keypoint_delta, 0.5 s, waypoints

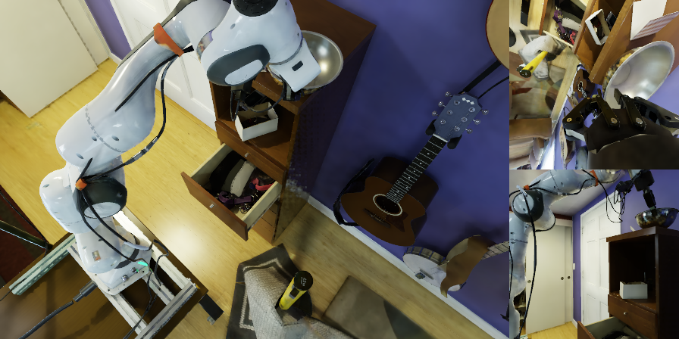R 114 616 545, 33 90 30, 17 -36 92, 34. Camera 1284, 0 89 45, 100 0 0

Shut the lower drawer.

R473462471500498504498501496
